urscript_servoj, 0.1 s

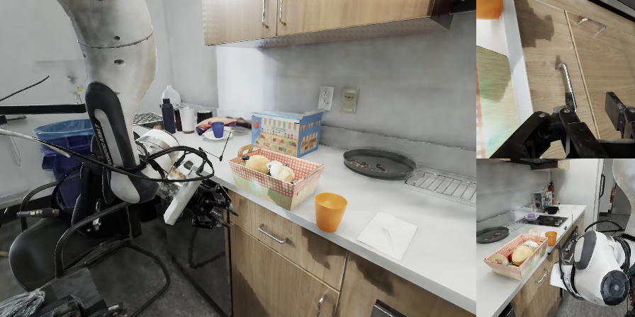R joints -5 26 29 -135 -101 122 45, 535 87 179, 58 -54 -61, -61 21 -77, 38. Camera 163 -341 587, 64 68 -36, 72 -69 -2
servoj([-0.0801, 0.4460, 0.5038, -2.3636, -1.7562, 2.1361, 0.7925])
rq_move(146)

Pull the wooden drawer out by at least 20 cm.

servoj([-0.0437, 0.5871, 0.4484, -2.2654, -1.9055, 2.0790, 0.8128])
rq_move(145)
